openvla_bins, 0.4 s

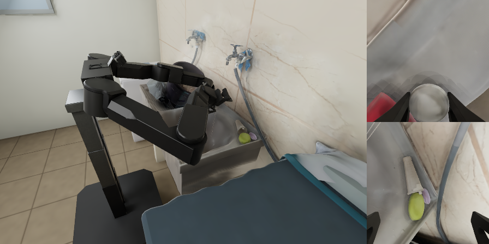R 196 -86 898, 71 23 66, 68 -46 -57, 99. L 218 -112 1273, 31 81 49, -37 58 -73, 40. Camera 855, 0 -83 -56

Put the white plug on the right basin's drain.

128 128 128 128 128 128 253 123 116 114 128 128 128 90
